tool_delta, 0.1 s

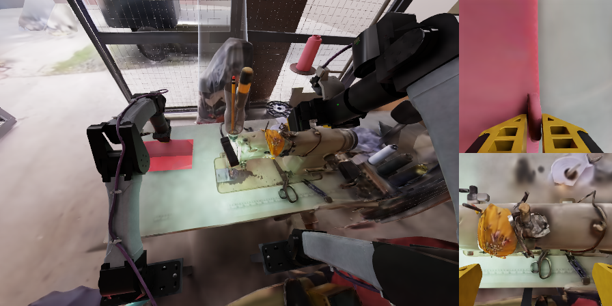R 236 257 303, -8 88 48, 99 0 16, 93. L -291 541 488, -10 98 16, -11 -17 98, 8. Camera 561, 4 80 60, 100 -5 0

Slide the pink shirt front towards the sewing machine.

L500500496499501500492
